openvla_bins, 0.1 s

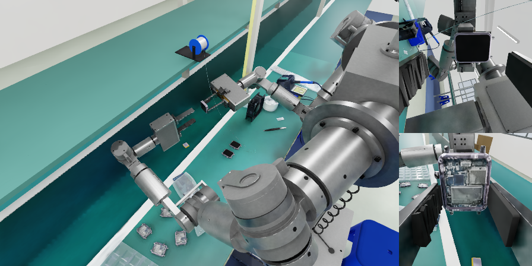R 30 -108 1012, -80 53 -26, -59 -67 44, 39. L -33 -67 991, 80 -54 26, -6 -50 -86, 66. Camera 904, 0 -71 -71

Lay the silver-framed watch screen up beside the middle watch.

128 128 128 128 128 128 0 141 118 129 128 128 128 172
